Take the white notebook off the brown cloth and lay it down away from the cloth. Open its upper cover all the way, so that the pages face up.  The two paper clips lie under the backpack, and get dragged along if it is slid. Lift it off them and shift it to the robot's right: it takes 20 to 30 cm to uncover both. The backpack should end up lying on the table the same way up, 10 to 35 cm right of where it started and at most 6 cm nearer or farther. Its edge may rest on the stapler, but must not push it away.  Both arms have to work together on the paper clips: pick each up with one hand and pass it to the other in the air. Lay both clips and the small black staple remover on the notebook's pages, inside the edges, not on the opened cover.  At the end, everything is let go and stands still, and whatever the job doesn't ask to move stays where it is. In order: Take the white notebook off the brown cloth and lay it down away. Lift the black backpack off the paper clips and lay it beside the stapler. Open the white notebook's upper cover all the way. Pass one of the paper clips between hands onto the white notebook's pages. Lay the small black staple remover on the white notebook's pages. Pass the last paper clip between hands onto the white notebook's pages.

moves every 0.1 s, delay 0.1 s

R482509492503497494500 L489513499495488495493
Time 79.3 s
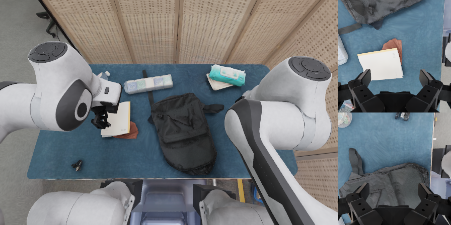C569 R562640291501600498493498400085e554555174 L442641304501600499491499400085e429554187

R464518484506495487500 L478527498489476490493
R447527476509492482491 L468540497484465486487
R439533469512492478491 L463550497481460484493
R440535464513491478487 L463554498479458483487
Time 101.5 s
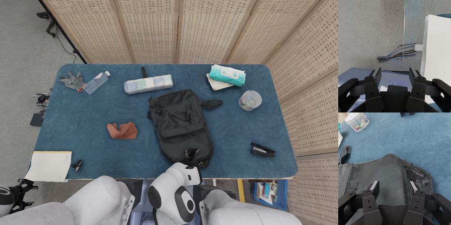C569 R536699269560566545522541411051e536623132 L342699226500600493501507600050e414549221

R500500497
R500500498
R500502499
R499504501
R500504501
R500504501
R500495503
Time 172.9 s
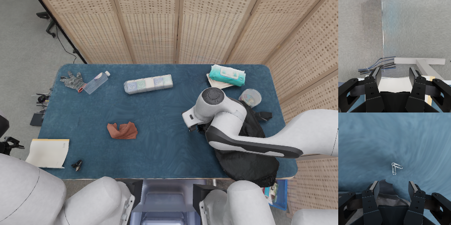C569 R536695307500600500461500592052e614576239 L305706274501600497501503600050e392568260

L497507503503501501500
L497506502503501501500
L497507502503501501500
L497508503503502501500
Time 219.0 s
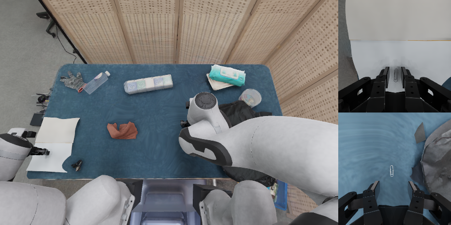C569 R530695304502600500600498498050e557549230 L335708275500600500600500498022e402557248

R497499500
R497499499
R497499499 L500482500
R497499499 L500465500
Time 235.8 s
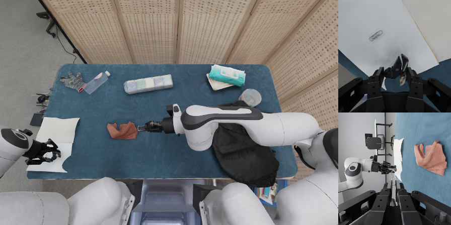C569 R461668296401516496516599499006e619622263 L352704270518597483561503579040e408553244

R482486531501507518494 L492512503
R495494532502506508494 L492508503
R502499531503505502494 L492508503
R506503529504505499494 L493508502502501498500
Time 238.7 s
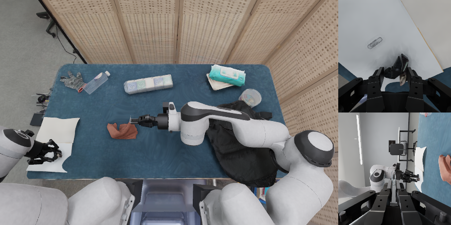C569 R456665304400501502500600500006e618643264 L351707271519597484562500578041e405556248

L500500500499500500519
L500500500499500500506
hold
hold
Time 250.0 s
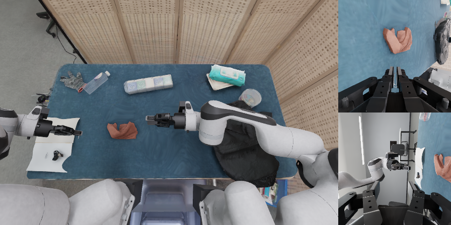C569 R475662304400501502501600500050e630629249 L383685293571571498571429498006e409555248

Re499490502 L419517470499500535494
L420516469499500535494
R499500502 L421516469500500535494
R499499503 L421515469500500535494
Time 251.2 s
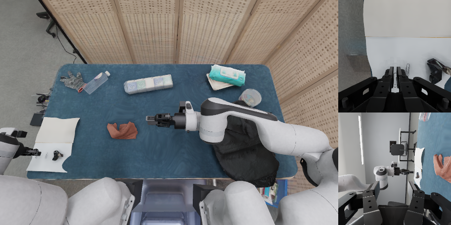C569 R475662304400500502500600500050e629625250 L328706274503600498600497498006e402558251

L493504506501500503494
R501501499 L492497506502500503494
L492495506502500503494
L492495506502500503494
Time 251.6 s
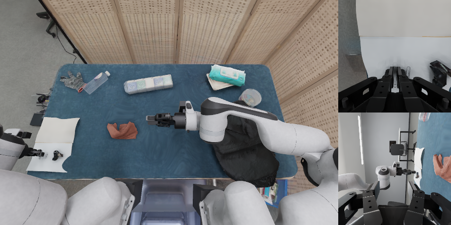C569 R475662304400500502500600500050e629624250 L328709274503600497600497498006e400560253

L494496505502500503516
L497497504501500502516
L500498502501500501516
L502499501
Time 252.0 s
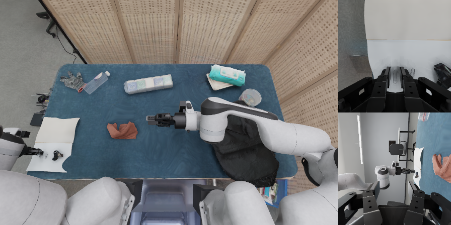C569 R475662304400501502501600500050e629623250 L326708275500600499600500498020e400560253

L502499500
L502499499
L502499499
L502499499
L502499499
L502499499
L502499499
L502499499
L502499500
L502483500
L502468500
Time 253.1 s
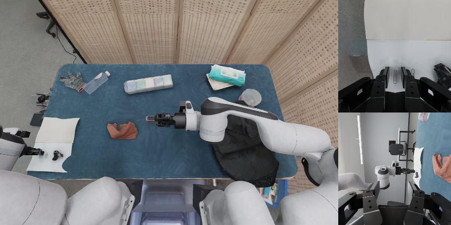C569 R475662304400501502501600500050e629623250 L326708275500600499600500498022e400560253

L507452497500500499519
Re499494502 L513442493499500499519
Re498492502 L518443491499499498530
L521447491499499498517
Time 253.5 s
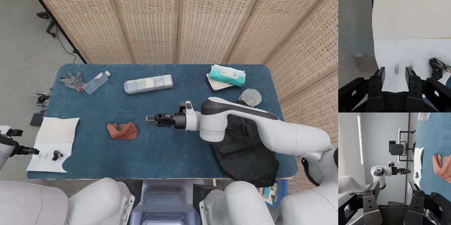C569 R475662304400500502500600500050e629623250 L326697275499600500600501496039e405555246

L520460491499498498519
L516471492498498499507
L512485493497498499505
L508494494496499499500
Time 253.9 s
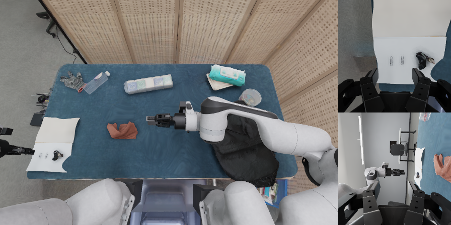C569 R475662304400500502500600500050e629622250 L330684273499600502600501497060e413550233

L505500495496499499500
L503501495496499499500
L501501495496498499500
L500500495496498499500
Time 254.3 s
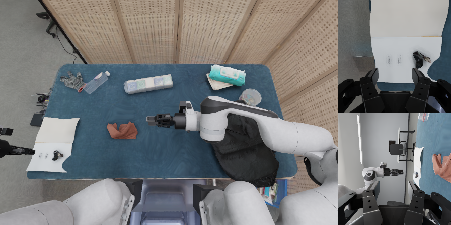C569 R475662304400501502501600501050e629621250 L332684273500600502600500496060e415549231

L500500496496498499500
hold
L498499500
L497499501
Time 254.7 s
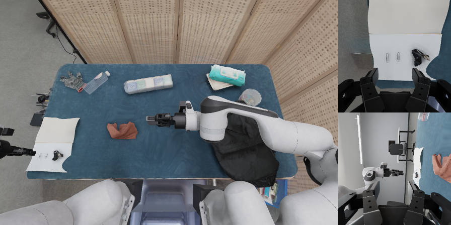C569 R475662304400501502501600501050e628621251 L332684272501600499600499498060e415549231

L497499501
L497500500
L498501500
hold
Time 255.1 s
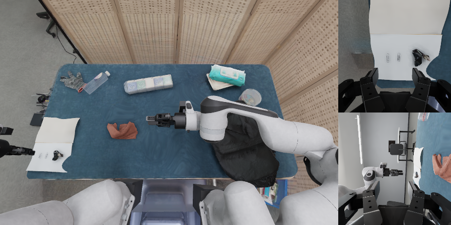C569 R475662304400501502501600501050e628621251 L332683272501600499600499498060e415549231

L499502499
L499502499
L499502499
L499502499
L499502499
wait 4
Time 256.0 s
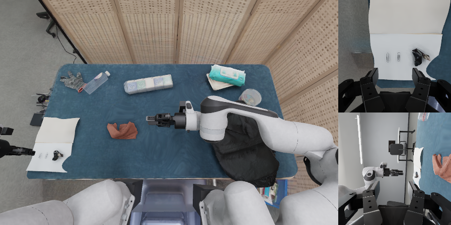C569 R475662304400501502501600501050e628621251 L332684272501600499600499498060e414549231

hold
hold
hold
hold
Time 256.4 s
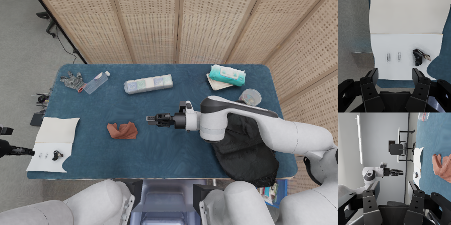C569 R475662304400501502501600501050e628621251 L332684272501600498600499498060e414549232

done
